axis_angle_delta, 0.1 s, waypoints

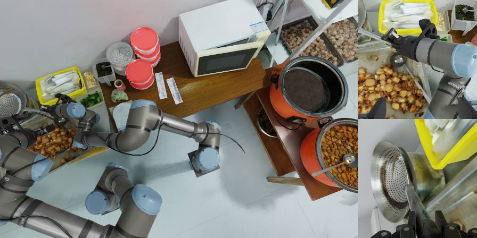R 604 488 177, 46 76 -45, -23 -39 -89, 28. L 379 367 425, 48 -1 -88, -1 -100 1, 88. Camera 0 -135 1242, 25 -9 -96, -35 -94 0

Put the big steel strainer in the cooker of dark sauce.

right position: -0.2 -0.3 4.0; rotation: -0.10 -0.79 0.61 0.1; gripper: 0.0
